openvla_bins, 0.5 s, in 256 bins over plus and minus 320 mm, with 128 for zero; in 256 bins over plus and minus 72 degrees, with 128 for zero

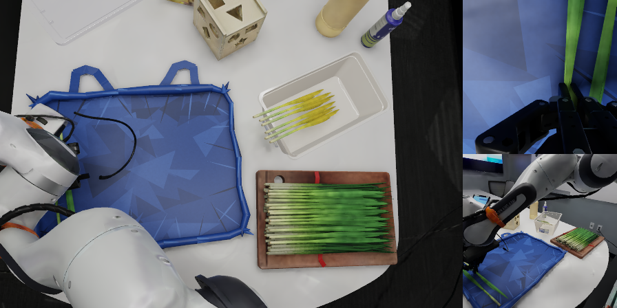R -432 8 790, -16 12 98, -97 19 -18, 7. Camera 853, 15 -17 -97

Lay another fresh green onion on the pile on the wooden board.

133 126 113 128 128 127 0
